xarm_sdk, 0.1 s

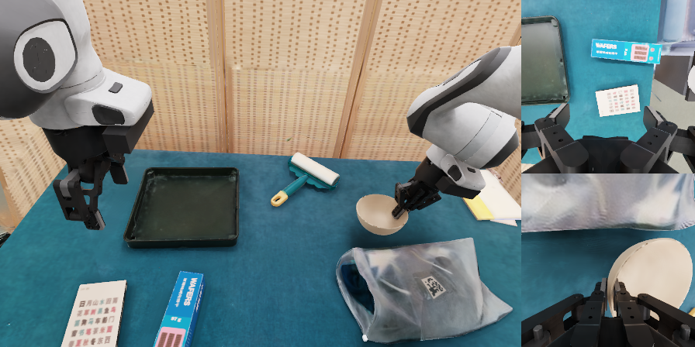R 576 -310 90, -8 34 -94, -21 91 35, 6. L 335 252 319, 2 1 -100, -100 -1 -2, 85. Camera 8 16 670, 76 3 -65, 6 -100 3
right.set_servo_cartesian([576.3, -310.0, 90.0, 159.8, 0.1, -166.8])
right.set_gripper_position(64)
left.set_servo_cartesian([335.1, 251.6, 319.1, -178.7, 0.5, -89.2])
left.set_gripper_position(849)

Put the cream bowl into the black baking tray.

right.set_servo_cartesian([568.6, -280.0, 105.8, 159.8, 0.1, -167.2])
right.set_gripper_position(0)
